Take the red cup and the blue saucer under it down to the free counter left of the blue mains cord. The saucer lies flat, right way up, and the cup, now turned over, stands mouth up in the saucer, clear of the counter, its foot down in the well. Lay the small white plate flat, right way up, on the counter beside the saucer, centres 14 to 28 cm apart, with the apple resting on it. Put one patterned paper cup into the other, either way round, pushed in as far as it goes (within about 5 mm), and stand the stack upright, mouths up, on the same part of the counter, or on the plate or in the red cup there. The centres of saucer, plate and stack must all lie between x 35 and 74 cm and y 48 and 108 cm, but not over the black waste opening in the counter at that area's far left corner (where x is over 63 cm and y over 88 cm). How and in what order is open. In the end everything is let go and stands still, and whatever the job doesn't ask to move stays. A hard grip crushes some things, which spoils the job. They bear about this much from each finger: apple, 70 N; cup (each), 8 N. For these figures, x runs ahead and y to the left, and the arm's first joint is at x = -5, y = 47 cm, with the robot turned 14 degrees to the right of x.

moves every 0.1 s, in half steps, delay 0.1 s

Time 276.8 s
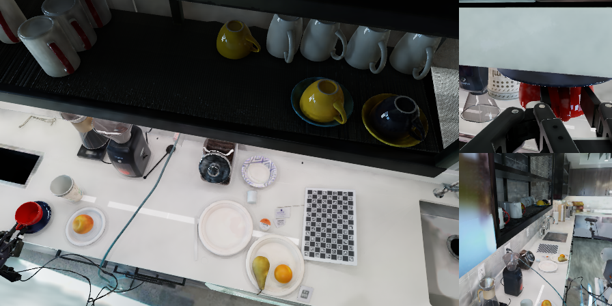C562 R293791323544500590410500544035e306683229

R480462456490500503500
R482456460479500506500
R490452475469498511540
R498456484465498511540
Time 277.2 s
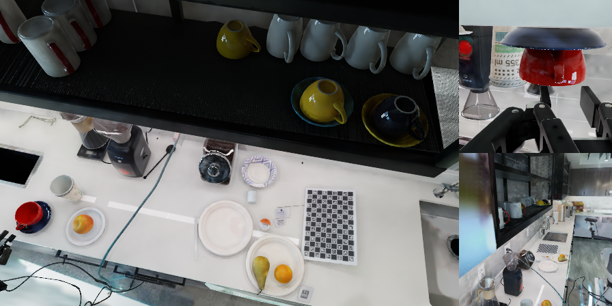C562 R288782315543513589410502544038e310669227

R499462486463498510540
R496462483465498511540
R492460481465498511532e559420496
R496460479465498511523
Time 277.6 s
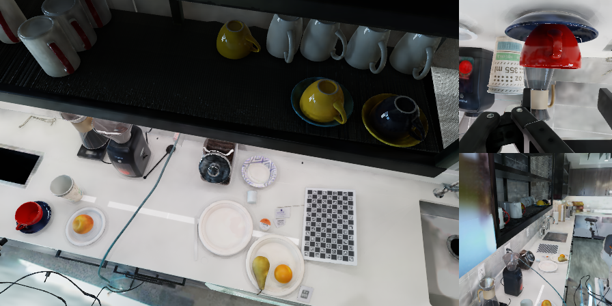C562 R287775312541536584409506541070e320652228

R497478490479500506514
R504494498494500501505
R502514498
R496506500
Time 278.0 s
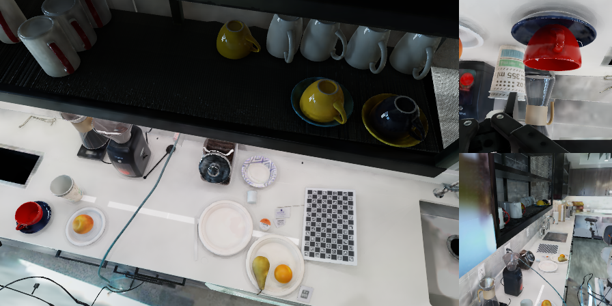C562 R287771309539547579409508540089e327644227

R496494504
hold
hold
hold
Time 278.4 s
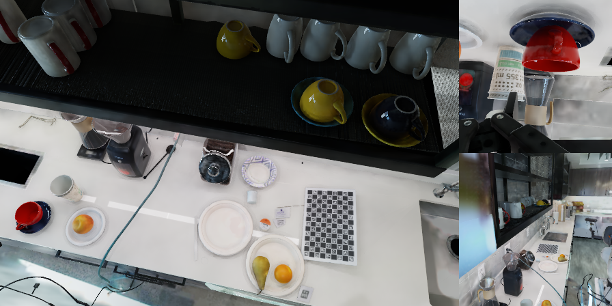C562 R286771310539547579409508540089e326644227

hold
hold
hold
hold
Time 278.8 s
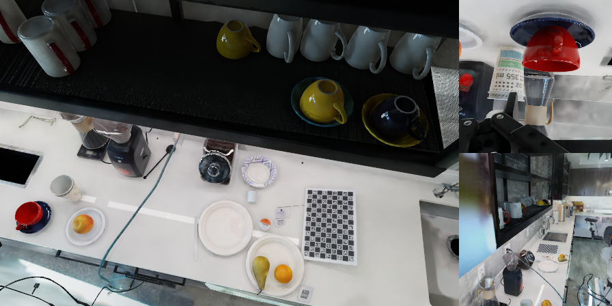C562 R286771310539547579409508540089e326644227

hold
hold
hold
hold
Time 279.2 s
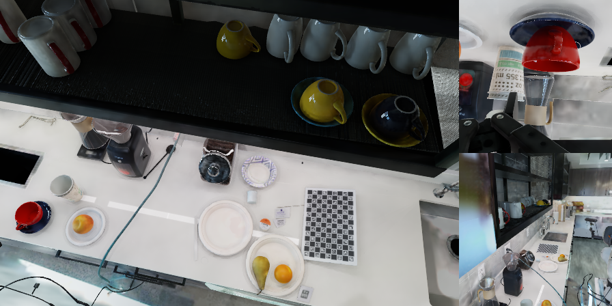C562 R286771310539547579409508540089e326644227

hold
hold
hold
hold
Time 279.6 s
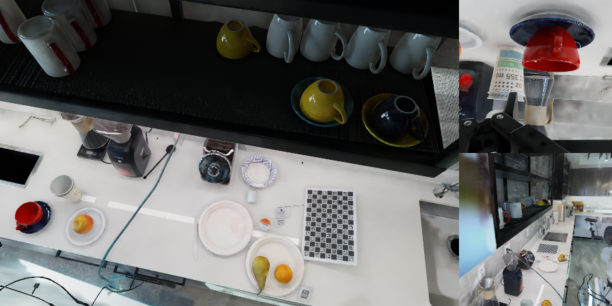C562 R286771310539547579409508540089e326644227

done
